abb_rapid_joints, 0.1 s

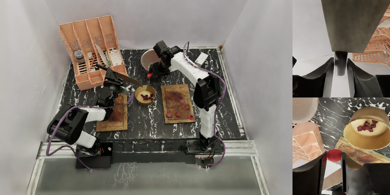R joints 30 117 109 -62 -5 102, 393 -27 162, 25 23 -94, -91 -28 -31, 26. L joints -26 83 21 64 -17 109, 377 209 227, 99 -16 4, 9 31 -95, 22. Camera -203 23 971, 48 -1 -88, -4 -100 -1
T_ROB_R: MoveAbsJ [30.1,117.4,109.0,-62.0,-4.9,101.9], vmax, fine, tool0;
T_ROB_R: g_MoveTo 26.0;
T_ROB_L: MoveAbsJ [-26.4,83.3,21.0,64.3,-17.1,108.9], vmax, fine, tool0;
T_ROB_L: g_MoveTo 21.6;

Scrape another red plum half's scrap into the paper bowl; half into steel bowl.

T_ROB_R: MoveAbsJ [28.9,117.1,109.6,-53.8,-0.4,97.9], vmax, fine, tool0;
T_ROB_R: g_MoveTo 23.8;
T_ROB_L: g_MoveTo 0.0;
